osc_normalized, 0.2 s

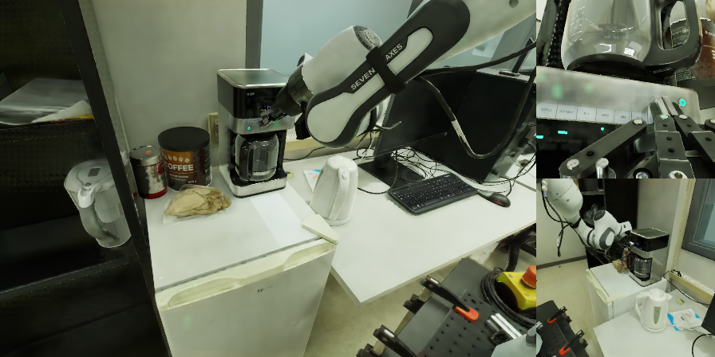R 702 89 396, 72 8 -69, -12 99 -1, 0. Camera 162 498 659, 65 -53 -55, -59 -80 7

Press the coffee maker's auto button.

[0.004, 0.001, 0.000, 0.000, 0.000, 0.000, 1.00]
